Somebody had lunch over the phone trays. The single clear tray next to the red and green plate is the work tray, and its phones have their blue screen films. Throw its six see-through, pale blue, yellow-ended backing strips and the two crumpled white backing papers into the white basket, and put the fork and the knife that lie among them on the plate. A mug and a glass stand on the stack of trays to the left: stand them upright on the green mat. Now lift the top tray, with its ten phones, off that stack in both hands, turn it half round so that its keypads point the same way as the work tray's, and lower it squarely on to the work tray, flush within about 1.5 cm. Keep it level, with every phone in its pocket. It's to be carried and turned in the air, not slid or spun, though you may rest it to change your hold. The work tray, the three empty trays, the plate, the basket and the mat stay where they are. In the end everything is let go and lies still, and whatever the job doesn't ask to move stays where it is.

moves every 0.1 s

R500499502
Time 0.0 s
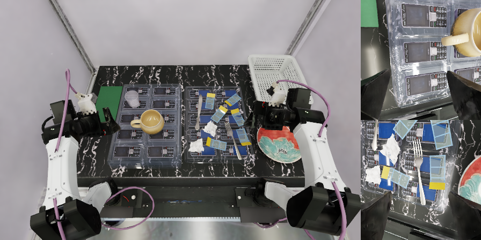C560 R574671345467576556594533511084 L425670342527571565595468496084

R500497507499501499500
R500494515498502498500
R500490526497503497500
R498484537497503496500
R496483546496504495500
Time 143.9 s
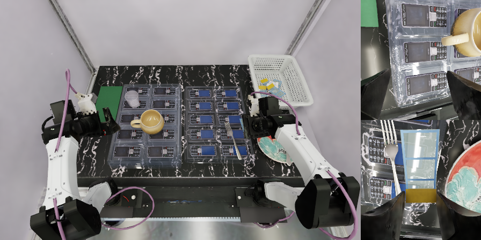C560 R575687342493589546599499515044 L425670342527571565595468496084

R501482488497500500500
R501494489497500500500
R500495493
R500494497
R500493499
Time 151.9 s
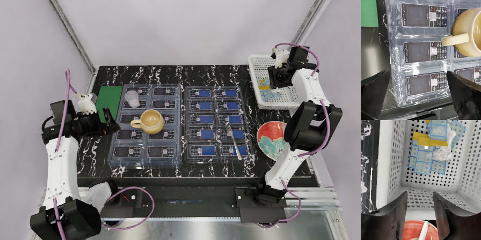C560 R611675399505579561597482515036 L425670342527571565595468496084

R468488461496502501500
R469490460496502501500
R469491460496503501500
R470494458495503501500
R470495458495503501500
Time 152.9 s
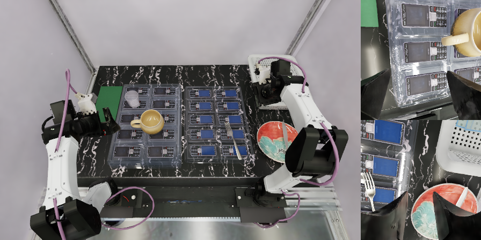C560 R587676373498587549598492519035 L425670342527571565595468496084

R473506459494502501500
R473508458494502501500
R474510458495502500500
R475511459495503500500
R476512460495503500500
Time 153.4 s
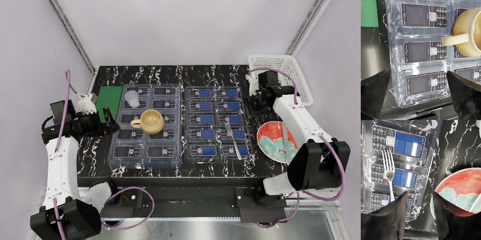C560 R575680359494590542598496522035 L425670342527571565595468496084

R476514462495503500500
R478515463495503500500
R485511472496503499500
R489509475497503499500
R491507479498504499500
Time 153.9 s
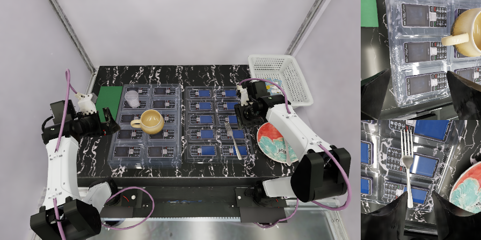C560 R567685349491593536597500522035 L425670342527571565595468496084

R491508478498503498500
R491507480498503498500
R496504485499503498500
R499504486499503498500
R500504487500503498500
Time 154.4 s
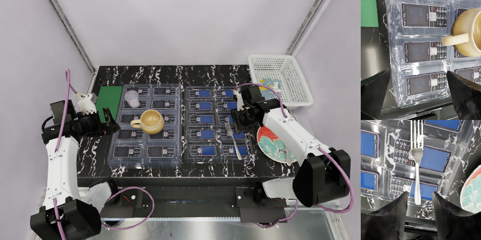C560 R563687345490594534598502522035 L425670342527571565595468496084

R498504486500502498500
R497504486
R498504488500501497500
R498504488500502497500
R500503491500502497500
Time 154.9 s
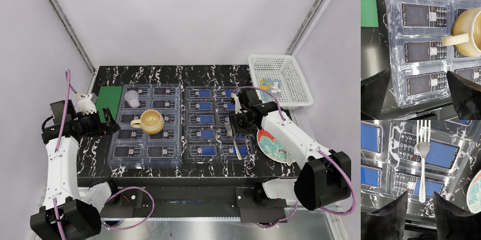C560 R561688342490594532597503522035 L425670342527571565595468496084

R502502492500502497500
R504501494501502497500
R505501494501502497500
R505501494501502497500
R505501494501502497500
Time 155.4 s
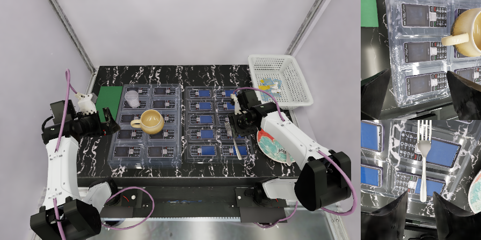C560 R561689341491594532598502521035 L425670342527571565595468496084

R504500495501501498500
R502500498
hold
hold
hold
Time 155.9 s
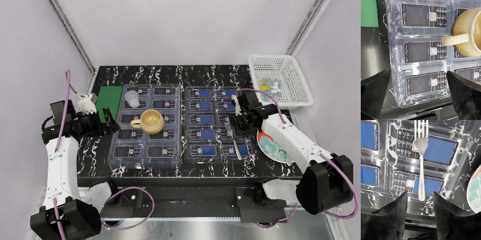C560 R562688340492594533598501521035 L425670342527571565595468496084

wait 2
R500512502
R500523504
R500533506
R499538511
R498535513503499501500
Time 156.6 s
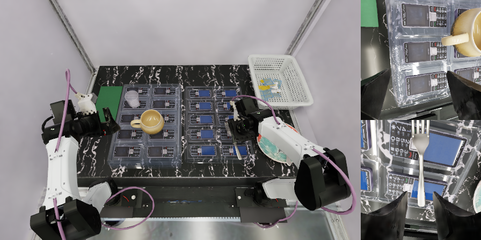C560 R562699338494595529598500521035 L425670342527571565595468496084

R498530514504499501500
R497523515505499502500
R498518515505499502500
R498511513504499501500
R498506511503499501500
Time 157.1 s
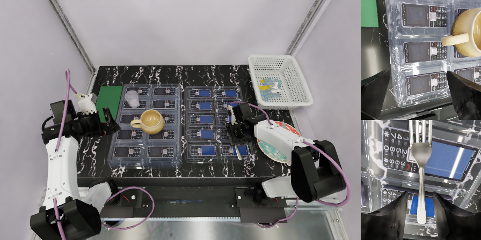C560 R562707339493595531598500521035 L425670342527571565595468496084

R498502509503499501500
R500502507
R500502506501499501494
R500502505501499500494
R500501504501499500489
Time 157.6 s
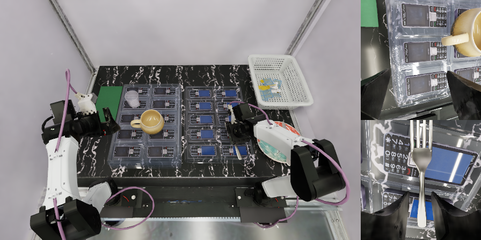C560 R561707341493594532598501521029 L425670342527571565595468496084

R500501503501499500489
R500500503501499500489
R500500501500499500489
R500500500499500500490
R500500500499500500491
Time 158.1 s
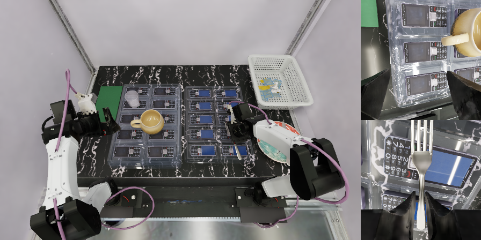C560 R561707342492594533598500522012 L425670342527571565595468496084

R500499500500500501493
R500499500500500501494
R500499500500500501495
R501499500500500500495
R500492502503500501504
R500486504506500502500
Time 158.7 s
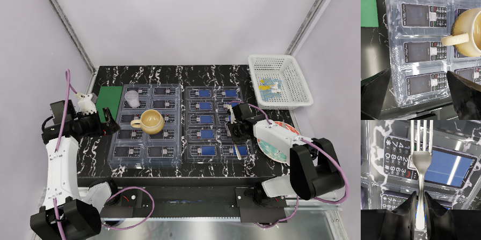C560 R562707342492594533598500522009 L425670342527571565595468496084

R499474504508501503500
R499464504510500503500
R499460500508500503500
R500460498505500502500
R500471498
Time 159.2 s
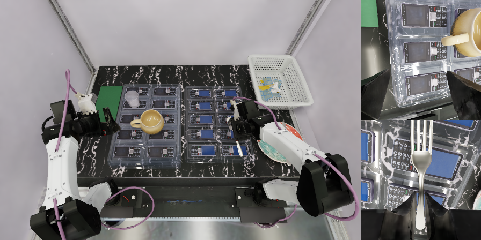C560 R562697343490590542598501522009 L425670342527571565595468496084

R500482497
R500491497
R500493498
R499492501
R498491502
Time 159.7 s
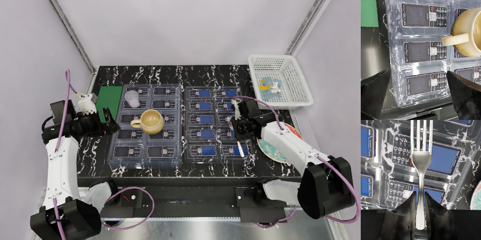C560 R562695341491591540598501522009 L425670342527571565595468496084

R498492503
R498493503
R499496502
hold
hold
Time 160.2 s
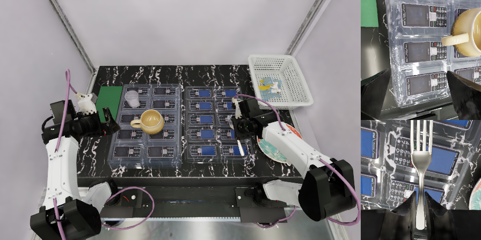C560 R562693342490590542598501522009 L425670342527571565595468496084

hold
R513500500500503500500
R526500499499505499500
R538500498498508499500
R543502496497507499500
R542503494496506499500
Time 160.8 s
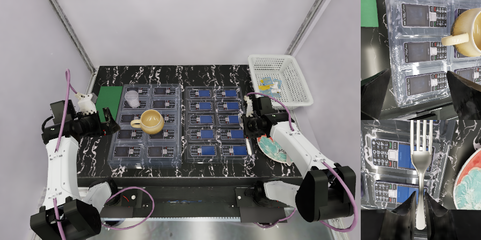C560 R574693343494590542599501511009 L425670342527571565595468496084

R542504493496505499500
R541504493496504499500
R541503494496504499500
R541502496496504500500
R540503497496504500500
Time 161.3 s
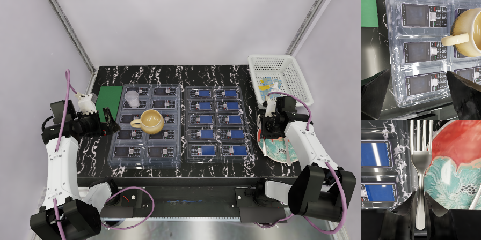C560 R592692341501591541600500498009 L425670342527571565595468496084

R540506497495504500500
R539509496495504501500
R525508497495502501500
R520514498496502501500
R515518498496502501500
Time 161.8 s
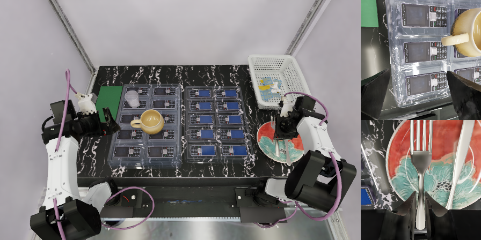C560 R605693340505593537599499490009 L425670342527571565595468496084

R516521498496504501500
R514524499497504501500
R507524501498503501500
R502523501498502500500
R500524498498502501500
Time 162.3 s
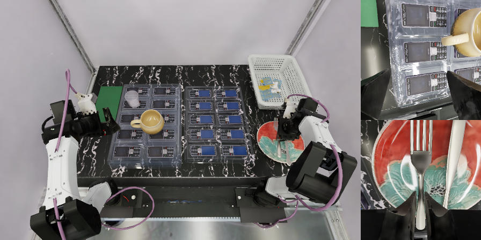C560 R610698341506593535599499485009 L425670342527571565595468496084

R499522497497502501500
R499522496497502501500
R499522496497502501500
R498522495497502501500
R498520495497502501500
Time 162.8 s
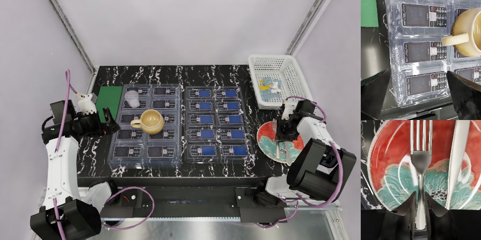C560 R610701341506593535599499485009 L425670342527571565595468496084

R498518495497502501500
R498516495497502501524
R498515494497502501524
R497514493497502501520
R497515492496502501500
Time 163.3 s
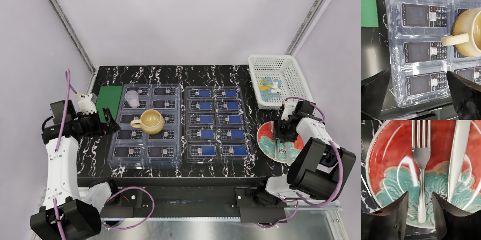C560 R610703341506593536599499485032 L425670342527571565595468496084

R497513493496502501500
R499508496497502501500
R500502499
hold
hold
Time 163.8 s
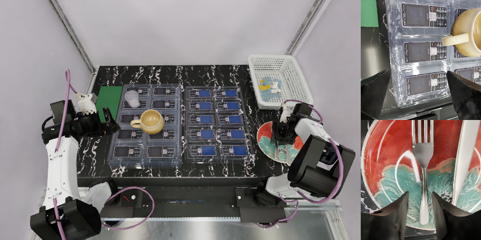C560 R609705340505594533599501483032 L425670342527571565595468496084

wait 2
R501487503505499497500
R502475505510499495500
R504458508516500492500
R505446510521500489500
R504442508522500489500
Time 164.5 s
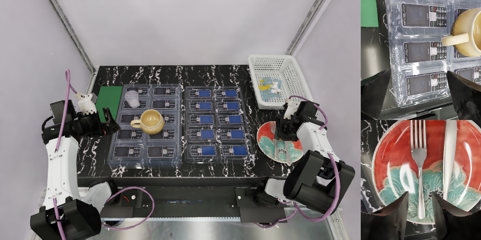C560 R611694342513587547598495483032 L425670342527571565595468496084

R502444505521500489500
R501454502517500491500
R500462500514500492500
R500477500509500495500
R500488500504499498500
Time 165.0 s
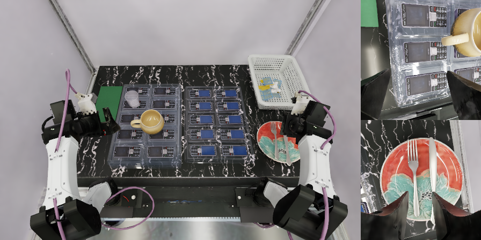C560 R612678343522574564597488480032 L425670342527571565595468496084

R499496500
hold
R499498501
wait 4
R500498501
R500498501
R500498501
R500498501
R501498501 L500499504499500501500
R500498501 L499497514497500503500
R500498501 L500495529495500507500
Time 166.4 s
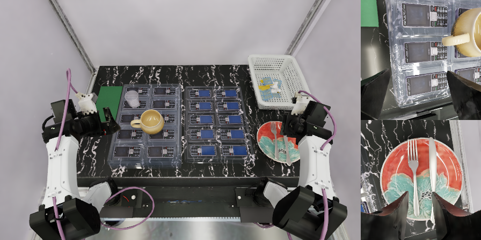C560 R611678343522574564597488481032 L426670344526572564595470495084

R500498501 L502490548494499512500
R500498501 L506491563494497516500
R500498501 L512494573495494519500
L517497575498492520500
L521495571503490520500
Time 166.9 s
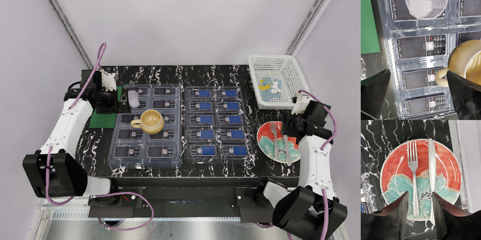C560 R612678343522573564597487481032 L434671367516583553599486492084

L520497560505490517500
L513497543505490513500
L502494526505491508500
L494491515505492505500
L492490510505493503500
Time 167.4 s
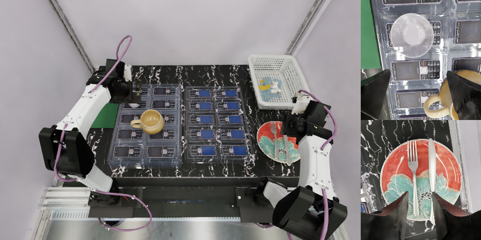C560 R612678343522573564597487481032 L441673378504584554600498496084

L494490509505495502500
L496490509505496501500
L497490508505497501500
L498491508504497501500
L498493505503498501500
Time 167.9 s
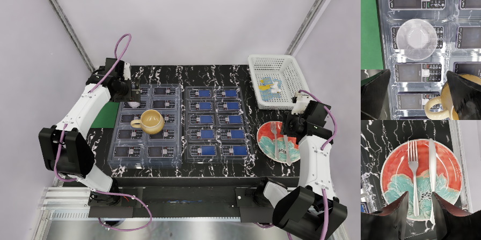C560 R611678343522573564597488481032 L440671380501583556600499499084

L499496503
hold
hold
L501501499
L501501499
L501501499
L501501499
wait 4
L500510505
L500518512
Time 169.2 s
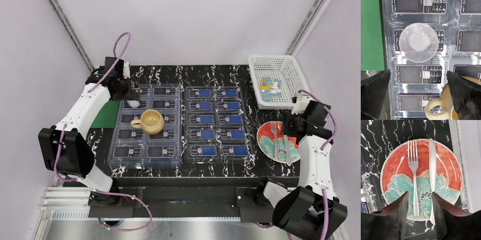C560 R611678343522573564597488481032 L439670381500581558600500500084

L501527518
L501535522
L500535520
L499533518
L498529514
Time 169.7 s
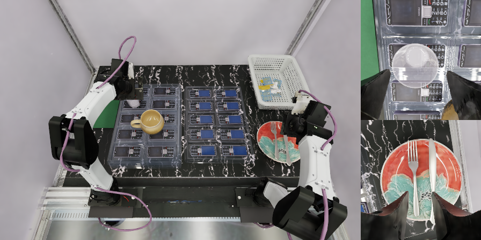C560 R611678343522573564597488481032 L440679388500582558600500500084

L497527513
L497521508
L496517503
L495511498
L495508496
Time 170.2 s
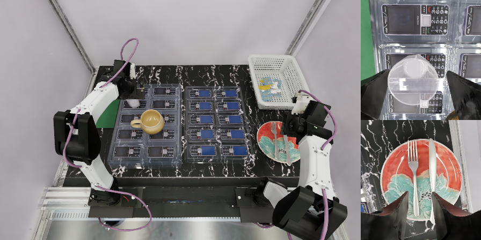C560 R611678343522573564597488481032 L441682392500581559600499500084

L495509495
L495509495
L495509495497500500462
L495509495497500500462
L495509495497500500472
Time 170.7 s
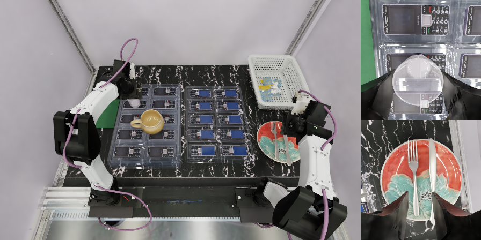C560 R611678343522573564597488481032 L441682392500581559600499500063

L496509495498500500484
L497509495498500501484
L497508495498500501484
L497503495498500501490
L497498495499500501490
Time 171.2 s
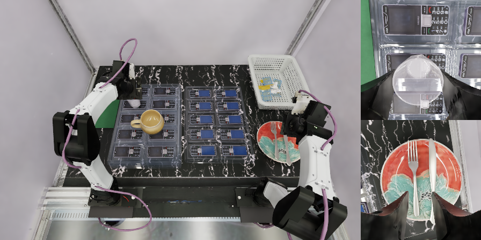C560 R611678343522573564597488481032 L441682392501580560600498500063

L497493495501500500490
L498488495502500500490
L498480496
L498473496
L499473497
